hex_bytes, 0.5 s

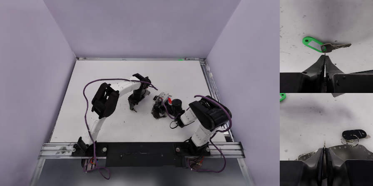R 112 832 400, -72 35 60, 64 0 77, 2. L -52 824 384, -12 98 -12, 74 1 -67, 3. Camera 854, 0 86 52, 100 0 0

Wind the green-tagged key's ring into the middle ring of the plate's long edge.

800800800800800800FFF7EC80281D800800800FFF
